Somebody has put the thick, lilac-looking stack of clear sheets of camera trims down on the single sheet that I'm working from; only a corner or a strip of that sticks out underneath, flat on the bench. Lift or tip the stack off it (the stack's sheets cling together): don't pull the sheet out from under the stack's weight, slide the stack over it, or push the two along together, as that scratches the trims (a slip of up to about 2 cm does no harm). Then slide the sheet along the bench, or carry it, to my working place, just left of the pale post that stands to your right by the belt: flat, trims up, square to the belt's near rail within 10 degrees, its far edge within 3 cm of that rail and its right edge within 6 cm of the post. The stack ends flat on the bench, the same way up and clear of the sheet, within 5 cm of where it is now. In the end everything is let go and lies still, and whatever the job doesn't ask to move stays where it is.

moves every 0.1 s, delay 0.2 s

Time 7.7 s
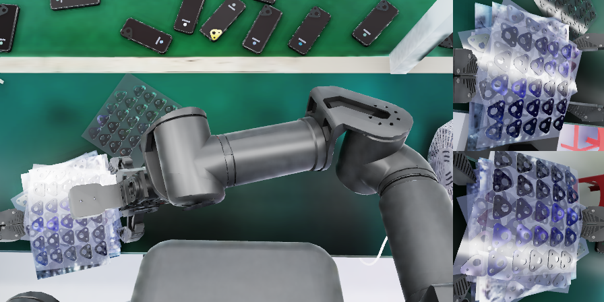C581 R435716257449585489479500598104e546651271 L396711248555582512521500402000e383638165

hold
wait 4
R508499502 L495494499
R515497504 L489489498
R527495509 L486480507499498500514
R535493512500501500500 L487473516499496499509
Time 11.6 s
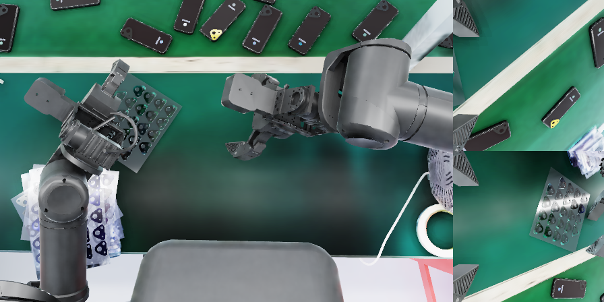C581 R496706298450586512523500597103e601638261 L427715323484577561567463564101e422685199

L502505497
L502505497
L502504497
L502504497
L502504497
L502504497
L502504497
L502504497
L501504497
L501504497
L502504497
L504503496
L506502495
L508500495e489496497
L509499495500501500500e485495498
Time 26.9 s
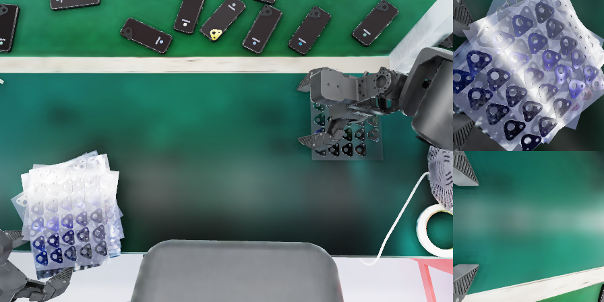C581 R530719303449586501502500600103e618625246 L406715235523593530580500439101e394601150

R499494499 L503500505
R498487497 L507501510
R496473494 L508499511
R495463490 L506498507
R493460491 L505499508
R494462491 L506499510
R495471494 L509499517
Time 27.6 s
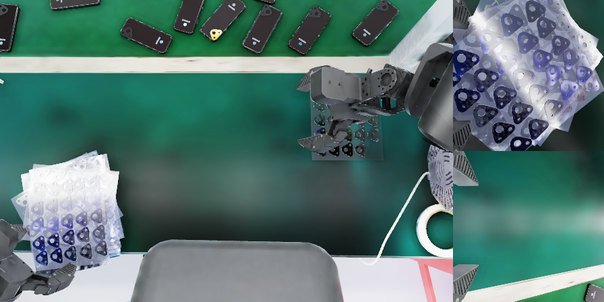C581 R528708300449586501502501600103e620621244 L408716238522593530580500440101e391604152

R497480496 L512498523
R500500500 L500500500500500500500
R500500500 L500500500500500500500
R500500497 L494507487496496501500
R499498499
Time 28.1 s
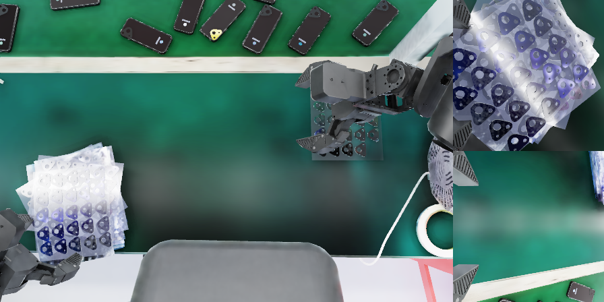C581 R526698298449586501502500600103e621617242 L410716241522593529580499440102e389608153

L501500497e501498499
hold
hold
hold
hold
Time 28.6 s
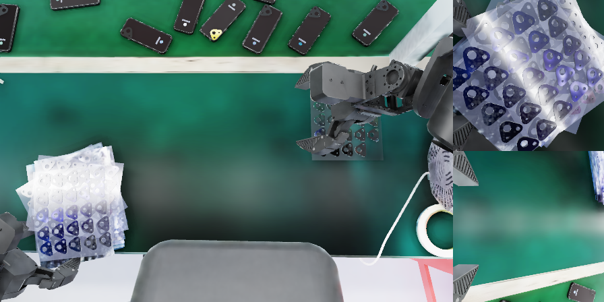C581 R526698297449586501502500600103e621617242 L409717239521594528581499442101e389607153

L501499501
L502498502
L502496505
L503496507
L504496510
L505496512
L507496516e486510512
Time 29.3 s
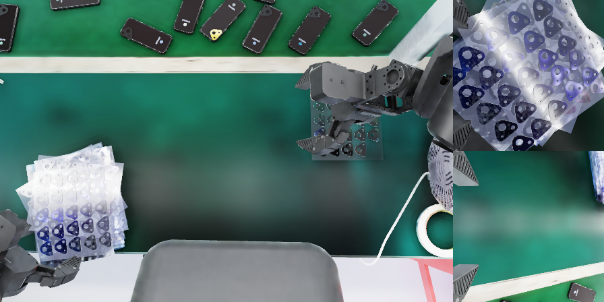C581 R526698297449586501502500600103e621617242 L410716241521594527581498442101e388608154

L508497519e483513515
L510497522
L511496525
L500500500500500500500
L500500500500500500500
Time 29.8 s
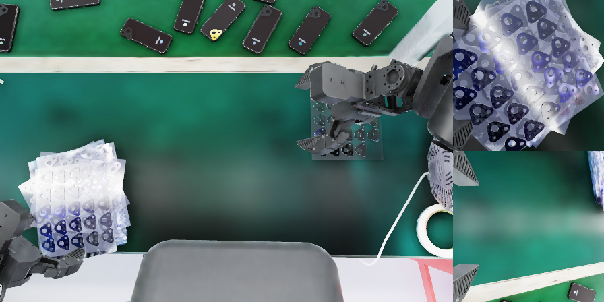C581 R526698297449586501502500600103e621617242 L412715245521594526582498442102e385610157

L504501507
L502500503
hold
hold
hold
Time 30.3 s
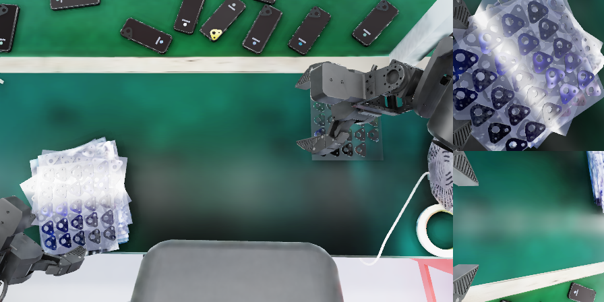C581 R526698297449586501502500600103e621617242 L412715245521594526582497443101e384612158

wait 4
R491502496 L496497496
R482503492500499500500 L493493492
R466504483499496501500 L488485489500502500500
R457506479499495501500 L485478488501504499500
R448507474499494501500 L480469491502507499487
R443508472499494501500 L477462493502510498487
R439508471499494501500 L475474503503514498470
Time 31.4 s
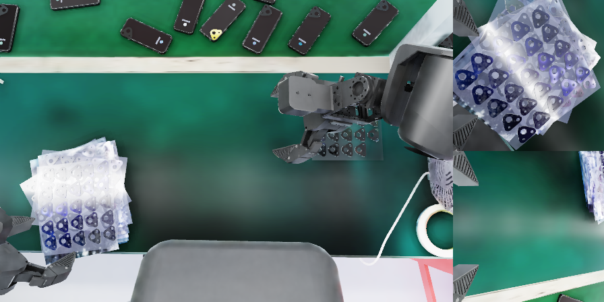C581 R514699293449586500499500600103e617619250 L410709241524593526580496440101e389604153

R439509470499494501500e455532532 L473489510504517497476
R439509471499494501500e450535528 L474500514505519495462
R437509469499494501500 L473505517506520495472
R439508471499494501500 L475507518505520495460
R441508471499494501500 L475508518505519495471
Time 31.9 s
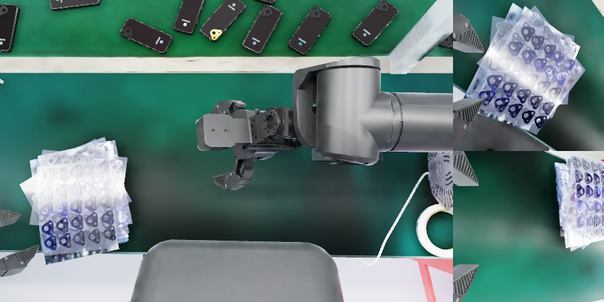C581 R482704280449586495490499599103e594633268 L399699244541589522555496416059e385602158

R447508474499495501500 L477507517505517495466
R451507475499496501500e451521503 L478507515504515496478
R467506482499497500500e465516500 L484505510502511497479
R477503486 L488504507501507498488
R490502494 L494502503501503499495
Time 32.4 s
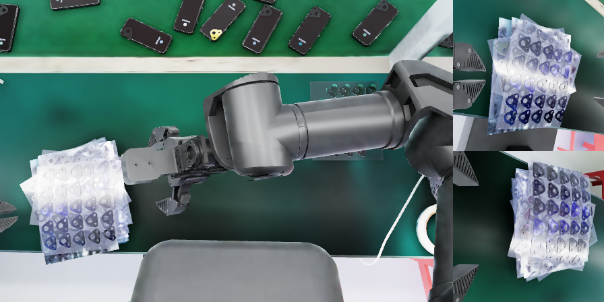C581 R455708269448585491481499598103e568642275 L389702252555583513524499403009e372612173

R496501496 L497501501
hold
hold
hold
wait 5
R496503499 L504503501
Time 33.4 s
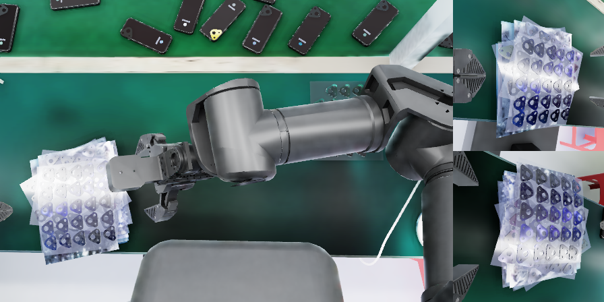C581 R451708267448585490481500598103e563645275 L387702254557582511519500402000e369615178

R493506498 L507506501
R487511496499499500500 L514511501
R483515495 L518515503
R481515494 L522515503499500500500
R481513493 L523513503
R485508495 L519508502
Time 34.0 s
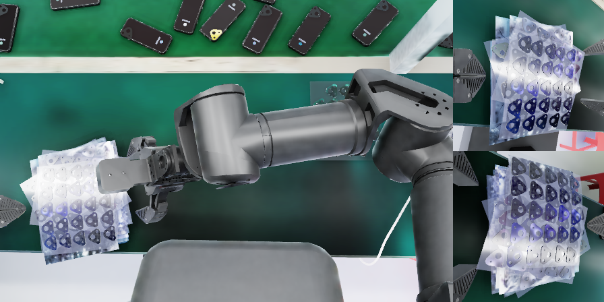C581 R445713266448585489480501598103e558646275 L392707255556582512521500402000e369615179

R490505496 L513504501
R493502498 L508502500
R495500499 L506501499
R497499499 L506500499
R496498498 L506499499
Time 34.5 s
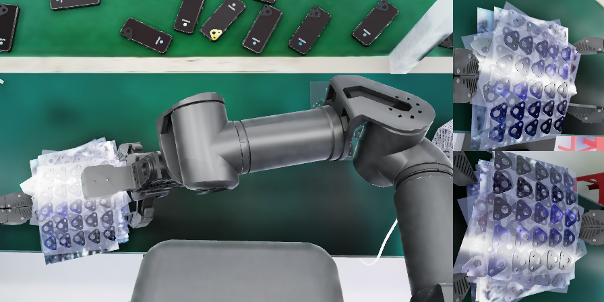C581 R439716264448585489480501598103e551648274 L399710256556582512521500402000e369616180

R494497497 L506499499
R493496496 L508498499
R492494495 L510497499
R490493495 L511496499
R490487495 L511490499
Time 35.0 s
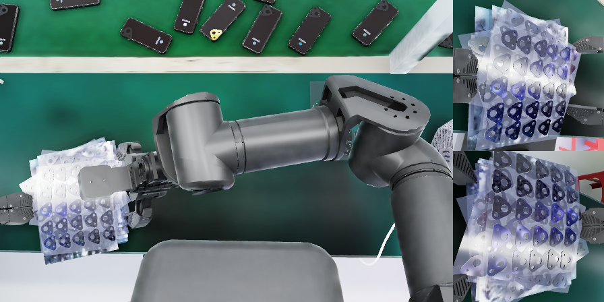C581 R438716264450586489480501598105e550648274 L399710256555583512522500402000e369615179

R491480496500499503500 L511484499
R490475497500499504500 L511479501501502498500
R490473498500499504500 L510479502501502498500
R490480498500499503500 L510486502501502498500
R490486498501499503500e497493503 L510493501
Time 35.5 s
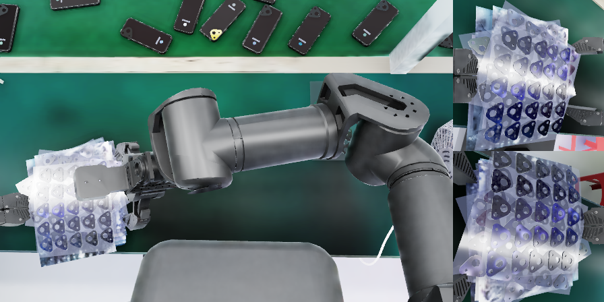C581 R439712263451586489481502598105e549647274 L399705256554583512522499403000e370614176

R490490496500499503500 L510495500501502498500
R490492497500499504500 L510495500501502498500
R490492497500499504500 L511496501501502498500
R491492497500499503500 L511496501501502498500
R491491496500499503500 L511496500501502498500
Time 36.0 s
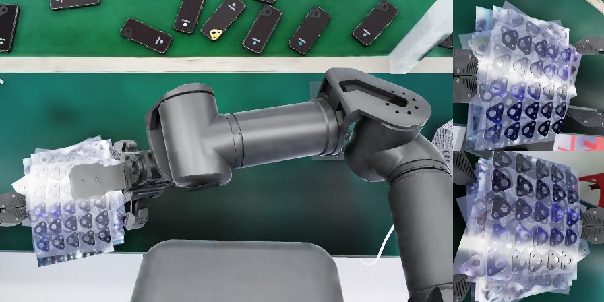C581 R438710263451586489480501598105e548646275 L399704256554583513523500403000e371613175

R491491496500499503500 L511496500501503497500
R491492496500499503500 L511496500500503497500
R491491497500499503500 L510496500500502498500
R491491497500499503500 L510496501
R490491497500499503500 L511496501501502498500
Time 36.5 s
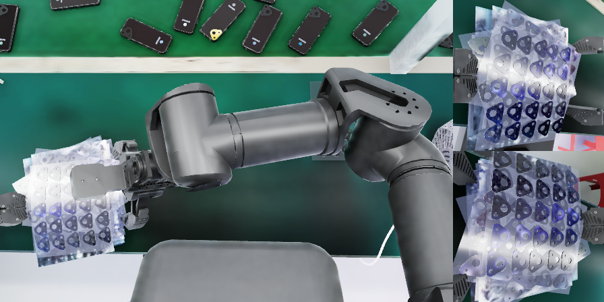C581 R439710263451586489480501598105e548646275 L399704256554583512522500403000e371613175

R490492497500499503500 L511496501501502498500
R491492496500499503500 L511496500501502498500
R491491496500499504500 L511496500501502498500
R491491496500499504500 L511496500500503498500
R491492496500499503500 L511496501500503498500
R491492497500499503500 L510496501501502498500
R491492497500499503500 L510496501501502498500
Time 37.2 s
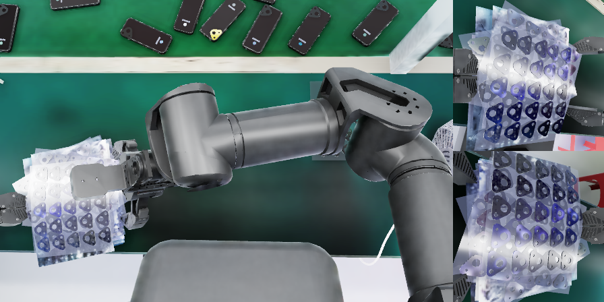C581 R439709263451586489480501598105e548645275 L399704256554583513523500403000e371613175

R490492496500499503500 L510496501501502497500
R491492496500499503500 L511496501501502497500
R491492496500499503500 L511496501501502498500
R491492497500499503500 L511496501501503498500
R491492496500499503500 L511496501501503498500
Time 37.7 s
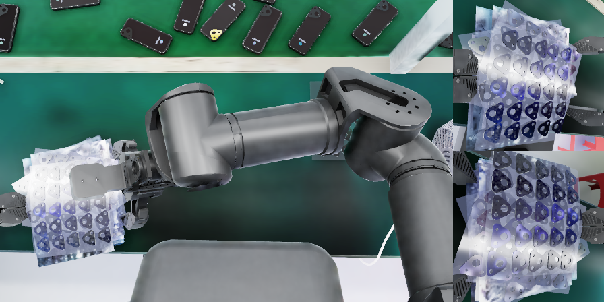C581 R438709263451586489480501598105e549645275 L399704256554583513523500403000e370613176

R493492501500499503500 L513496506501503498500
R496492506500499503500 L515496511501502498500
R500493516500500503500 L520495521501502497500
R503493523500500503500 L523494527501502497500
R506493529500499503500 L526494533502503498500
R508493531500499503500 L528494535502503498500
R508496529 L527496533502503497500
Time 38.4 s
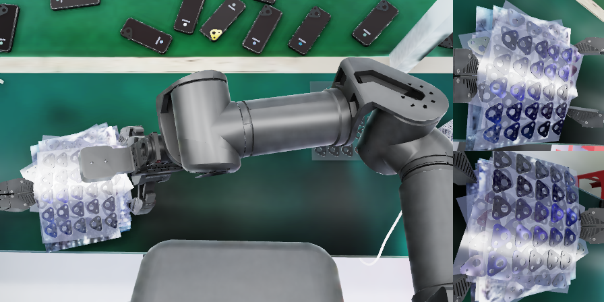C581 R441709270451586489480501598105e552643277 L402704262554583512523499403000e368614181

R505499525 L525499529501503498500
R500499516500499503500 L520501520500502498500
R497498509500499503500 L517500513501502497500
R493501502500498503500 L513505505501502497500
R492505498500498503500 L512508502501503498500
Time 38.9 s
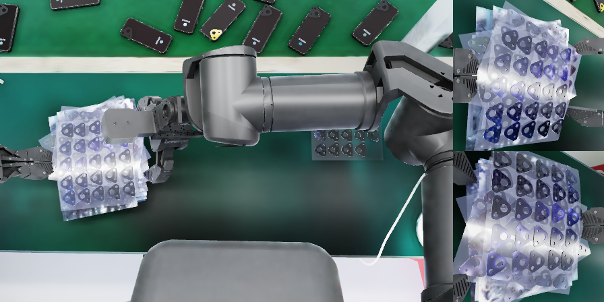C581 R449712285451586489481502598105e560637279 L410706278554583513523500403000e363617195

R493505496500499503500 L510507499500503498500
R494503496500499503500 L508506498500502498500
R498501499500499503500 L501503498
R504501501 L496501498
R511498502 L489499497
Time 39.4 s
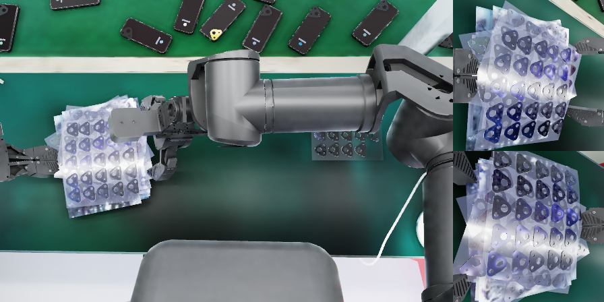C581 R449716286450586489481501598105e562638278 L410710279555583513522501403000e363618198

R518497504 L484497496
R525487507 L475488495
R532479509 L469479494
R530471510 L469472497
R525467509 L475468498
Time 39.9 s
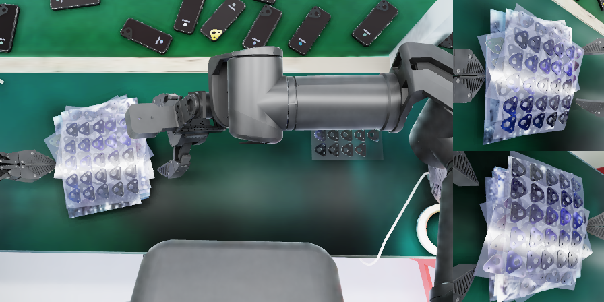C581 R457713287448585488479501598103e569636278 L402707276556582511520499402000e363618196

R516473506 L483474500
R512481506e512495498 L488483501
R507491502e506500498 L495491501
R502497501 L498497501
hold
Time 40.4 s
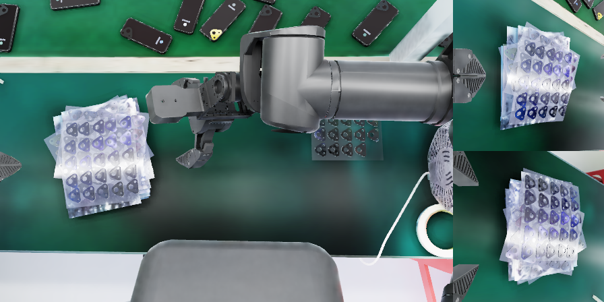C581 R467701290448585489480501598103e579630277 L393696275556582512521500402000e365617190

hold
hold
hold
hold
hold
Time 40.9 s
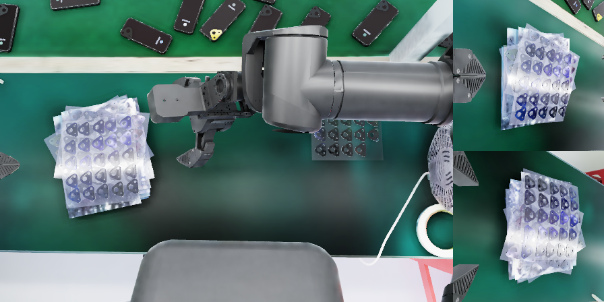C581 R467701290448585489480501598103e580630277 L392695275556582512521500402000e365617190

hold
hold
hold
hold
hold
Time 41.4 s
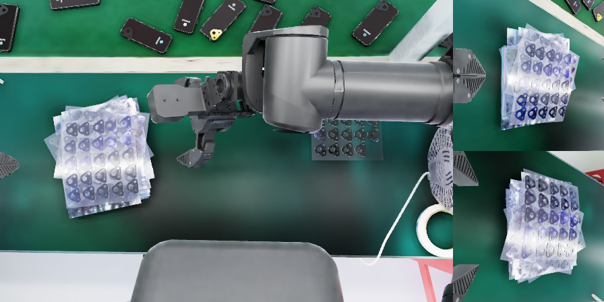C581 R467701290448585489480501598103e580630277 L392695275556582512521500402000e365617190

hold
hold
hold
hold
hold
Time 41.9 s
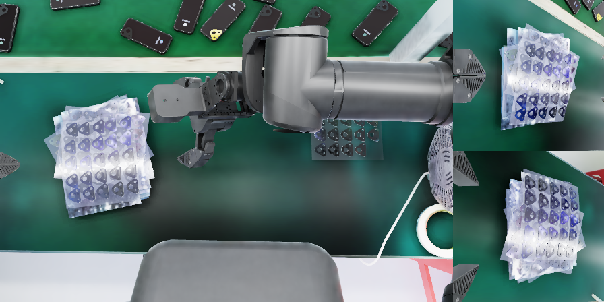C581 R467701290448585489480501598103e580630277 L392695275556582512521500402000e365617190

done
